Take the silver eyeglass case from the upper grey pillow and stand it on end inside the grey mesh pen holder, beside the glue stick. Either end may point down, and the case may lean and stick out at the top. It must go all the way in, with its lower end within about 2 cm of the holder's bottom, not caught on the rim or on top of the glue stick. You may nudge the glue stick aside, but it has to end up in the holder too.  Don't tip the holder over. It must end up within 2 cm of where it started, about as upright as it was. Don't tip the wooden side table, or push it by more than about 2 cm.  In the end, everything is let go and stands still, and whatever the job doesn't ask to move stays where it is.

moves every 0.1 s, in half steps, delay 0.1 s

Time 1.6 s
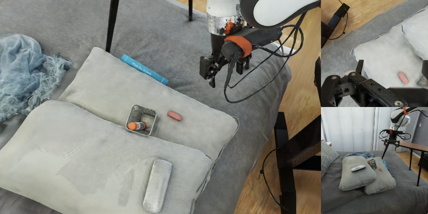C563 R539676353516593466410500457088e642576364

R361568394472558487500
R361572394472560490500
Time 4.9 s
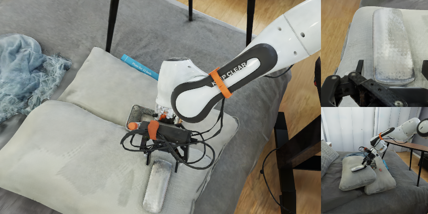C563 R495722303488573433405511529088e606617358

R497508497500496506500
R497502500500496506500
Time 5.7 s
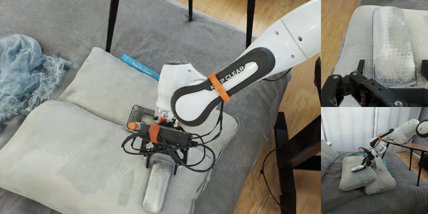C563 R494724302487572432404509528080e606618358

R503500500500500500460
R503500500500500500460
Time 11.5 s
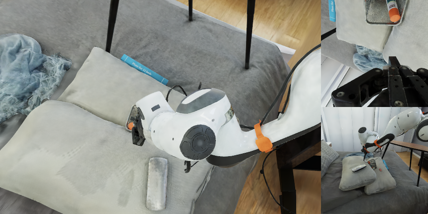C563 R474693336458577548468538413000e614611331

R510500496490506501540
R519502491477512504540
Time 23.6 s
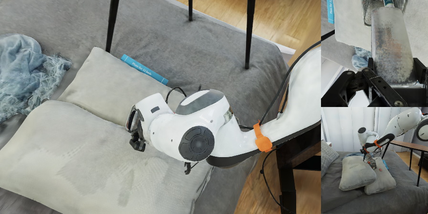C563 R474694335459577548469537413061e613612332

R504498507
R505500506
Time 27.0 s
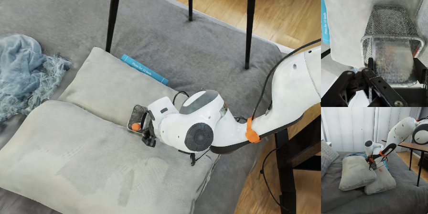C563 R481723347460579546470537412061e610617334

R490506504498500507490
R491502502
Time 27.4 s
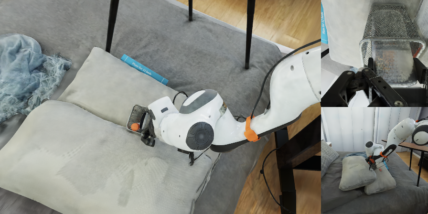C563 R480724347458579546469535412061e610618334

R497496497
R499496499
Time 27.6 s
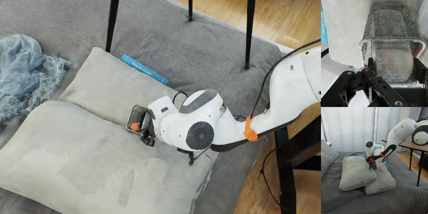C563 R479724347458578546469535411061e609618334

R499496499
R499496499
R499496499
R499496499
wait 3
R501498501500502500527
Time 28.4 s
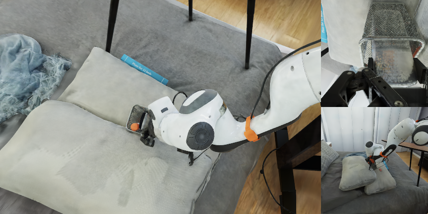C563 R479724347457578546469535411061e610618334

R503500500501502499527
R503500500501502499527
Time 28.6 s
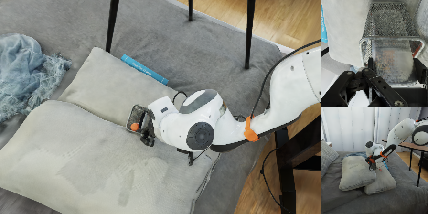C563 R479724347457578546469535411064e610618334

R503500500501502499520
R506498495501502499510
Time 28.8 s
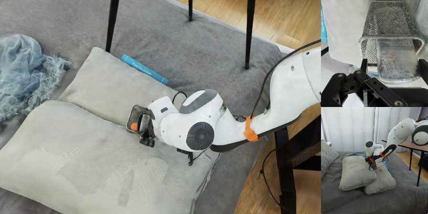C563 R479723347457578546469535411083e610618334

R508494490
R517476477
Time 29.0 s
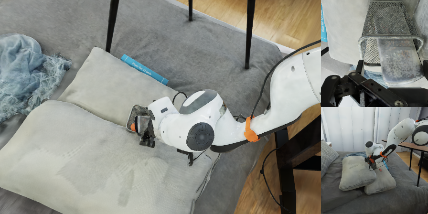C563 R479723346457578546469535412088e610618334

R526458469
R539428462
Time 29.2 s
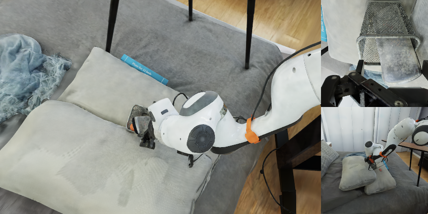C563 R479722345457578546469535412088e610618333

R553408460
R560404471
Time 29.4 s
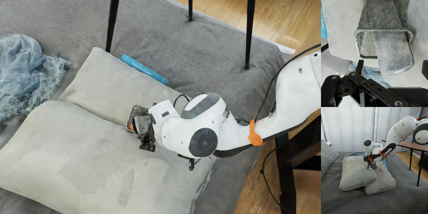C563 R479717341456577546468535412088e612615332

R565410479
R558434493
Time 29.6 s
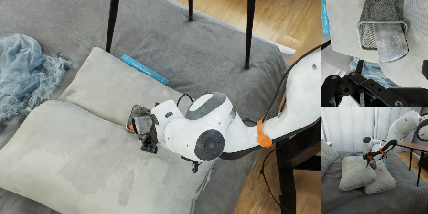C563 R481709338456577546468535412088e615610331

R551458500
R542482505
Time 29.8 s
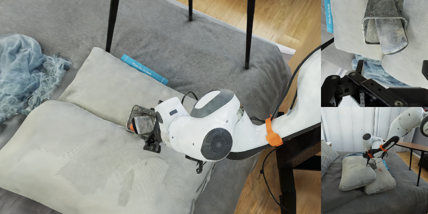C563 R484703337456577547468535412088e618605331

R532498506
R527504506
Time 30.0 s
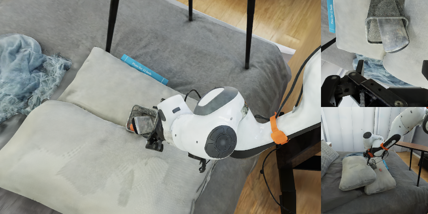C563 R485702337456577546467535412088e619603331

R522506504
R520504501
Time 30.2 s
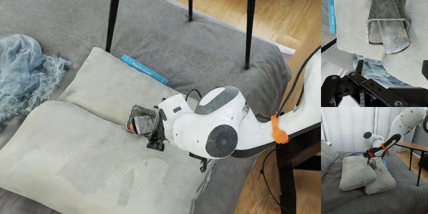C563 R486702337457577547468535412088e619602331

R518502502
R516500499
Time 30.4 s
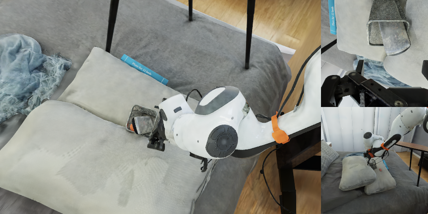C563 R487702337457577547468535412088e619602331

R511498501
R507498499
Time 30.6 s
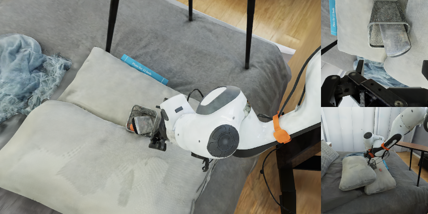C563 R488702338458578547468535412088e620601331

hold
hold
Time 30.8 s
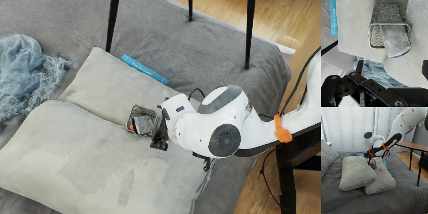C563 R488702338458578547468535412088e620601331

hold
R496502498
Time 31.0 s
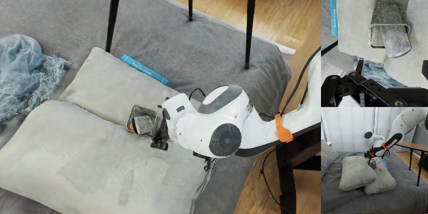C563 R489702338458578547468535412088e620601331

R496502498
R496502498
R496502498
R496502498
R496502498
R496502498
R496502498
R496502498
R497502500
R496502501
R496502501
R496502501
R496502501
R496502501
R496502501
R497502500
R496502498
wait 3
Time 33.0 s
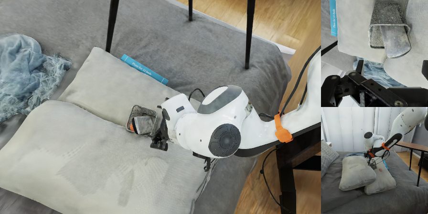C563 R488702338458578546468535412088e620601332

hold
hold
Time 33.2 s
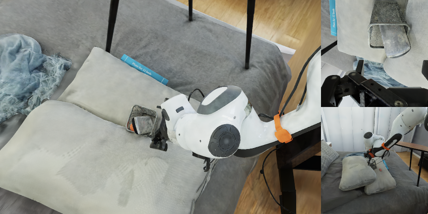C563 R488702337458578547468535412088e620601331

done
